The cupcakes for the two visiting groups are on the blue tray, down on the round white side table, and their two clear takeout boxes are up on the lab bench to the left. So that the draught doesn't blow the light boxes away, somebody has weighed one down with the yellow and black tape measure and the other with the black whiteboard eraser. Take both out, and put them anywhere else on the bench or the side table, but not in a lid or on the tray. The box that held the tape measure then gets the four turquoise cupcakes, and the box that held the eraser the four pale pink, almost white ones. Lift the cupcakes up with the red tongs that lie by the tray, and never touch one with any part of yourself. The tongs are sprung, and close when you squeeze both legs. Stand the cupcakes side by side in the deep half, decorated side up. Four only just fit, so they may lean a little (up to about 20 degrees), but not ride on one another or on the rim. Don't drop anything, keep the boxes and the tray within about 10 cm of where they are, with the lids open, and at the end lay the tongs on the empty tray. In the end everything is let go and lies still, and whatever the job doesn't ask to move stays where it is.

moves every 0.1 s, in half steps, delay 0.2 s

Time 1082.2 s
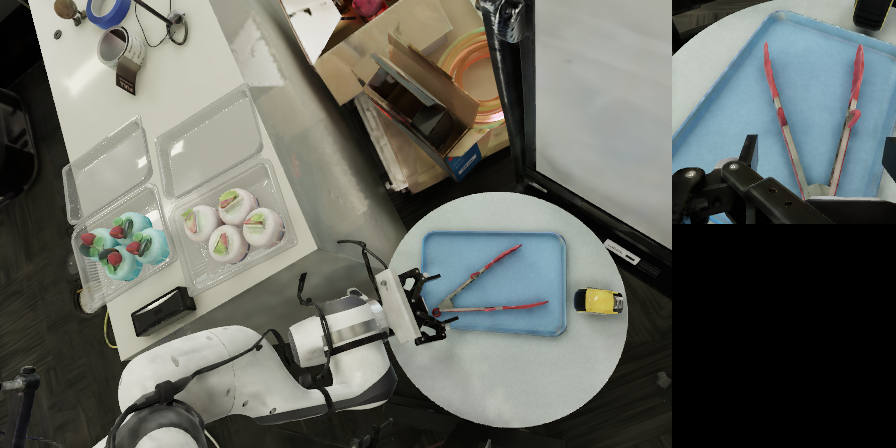C564 R456745262566571524532502405088e396596211

R492464483493500510500
R493484487493498504500
R496492493494498503500
R494492497494496503500
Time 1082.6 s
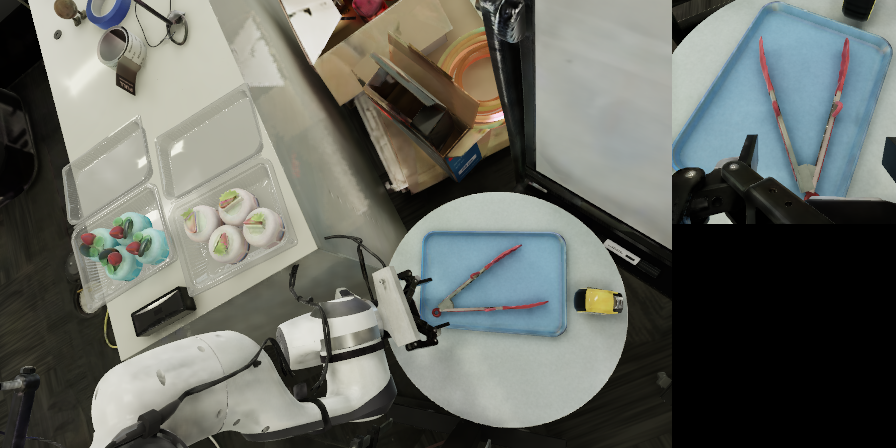C564 R455738260561577521531502405088e401584209

R494492500
R497490503
R500492503
R503494500
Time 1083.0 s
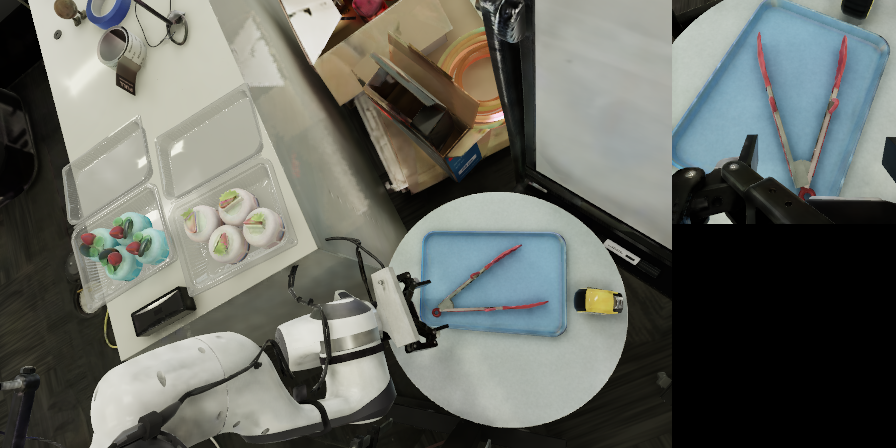C564 R454738259560577520532500405088e402583209

hold
hold
hold
hold
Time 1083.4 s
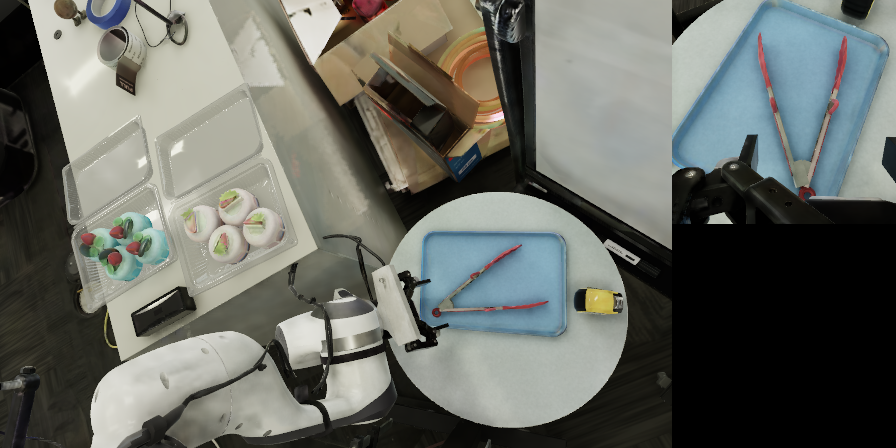C564 R454737259559578520532500405088e404582209

hold
hold
hold
hold
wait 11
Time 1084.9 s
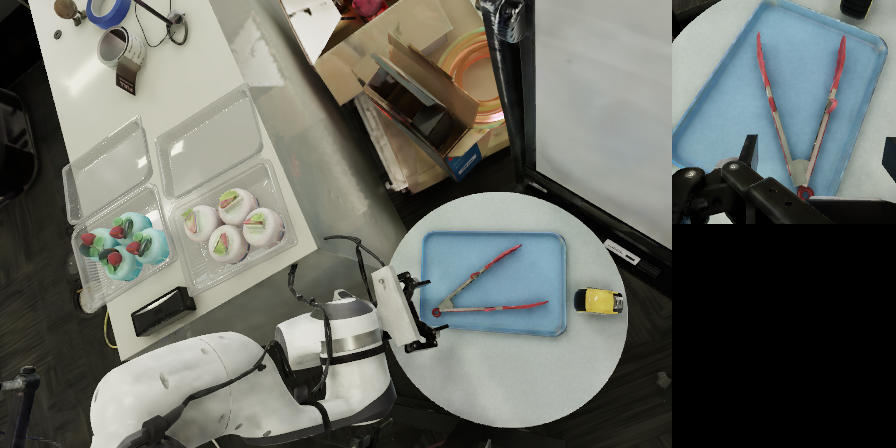C564 R454737259560578520532499405088e404582209

hold
hold
hold
hold
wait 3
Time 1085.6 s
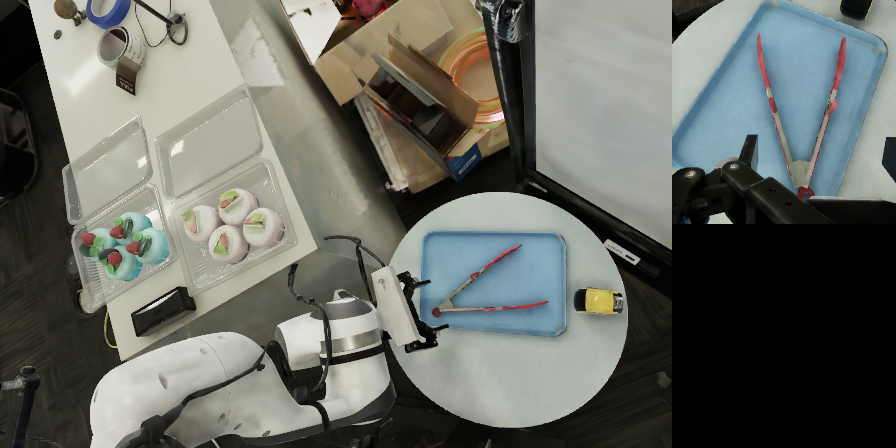C564 R454737259560578520532500405088e404582209

hold
hold
hold
hold
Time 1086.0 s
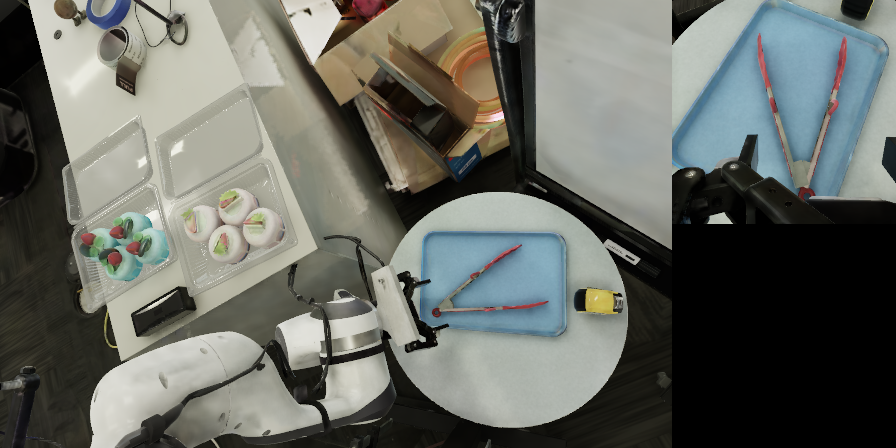C564 R454737259560578520532500405088e404582209

hold
